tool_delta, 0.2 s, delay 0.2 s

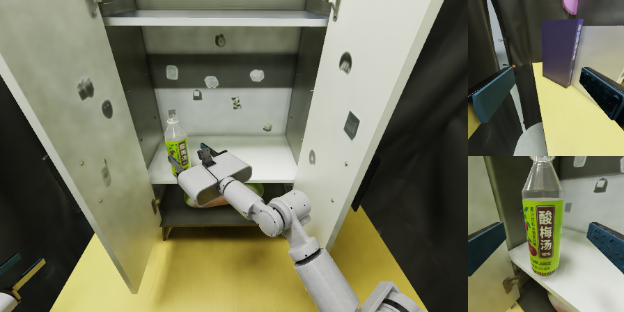R -130 365 519, -63 4 78, 78 1 63, 94. L -589 614 339, 19 14 97, 98 -1 -19, 74. Base. Camera 812, 0 58 81, 100 0 0

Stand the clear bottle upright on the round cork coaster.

R495501508500499499500 L500500500500500500501 B500500500
